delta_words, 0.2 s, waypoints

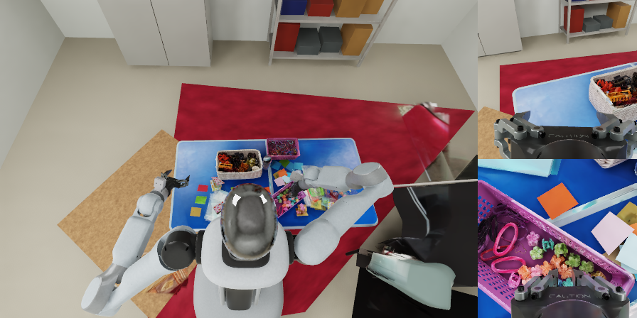R 317 1408 491, -26 96 1, 33 8 94, 21. L -279 1190 535, 24 59 77, 95 1 -30, 101. Camera 1432, 2 89 46, 100 -2 0

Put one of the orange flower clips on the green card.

R up 13 tipaway 0 close 13
